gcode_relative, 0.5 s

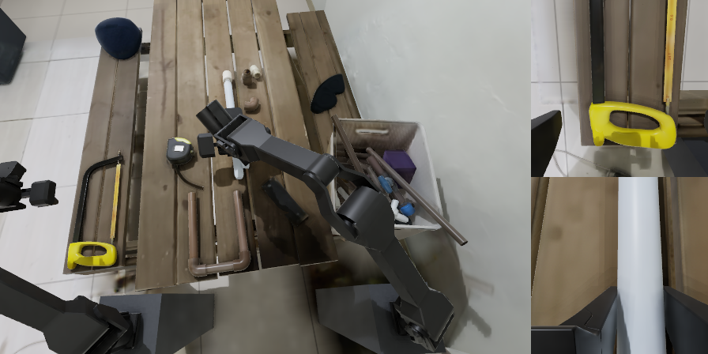R 460 73 19, 56 13 -82, 12 -99 -7, 20. L 309 614 -27, 10 -2 -99, 10 -99 3, 84. Camera 59 4 655, 41 -2 -91, -4 -100 0

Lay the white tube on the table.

T1 G91 G1 X0.8 Y-1.1 Z-0.3 A-0.4 B0.3 C-0.2 S38.7
T2 G91 G1 X0.0 Y0.0 Z0.0 A0.0 B0.0 C0.0 S85.7
